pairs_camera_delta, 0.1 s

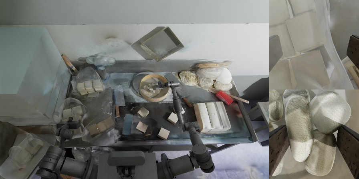R 236 -21 1584, -15 7 99, 97 -20 16, 56. L -503 268 1299, -5 -2 100, 100 -3 4, 78. Camera 1400, 1 -52 -85

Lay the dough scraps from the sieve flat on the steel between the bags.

R: position x=+0 y=-8 z=-13 rotation rx=+0.4 ry=+0.1 rz=+0.6 grip=-2 | L: rotation rx=+0.0 ry=+0.0 rz=+0.0
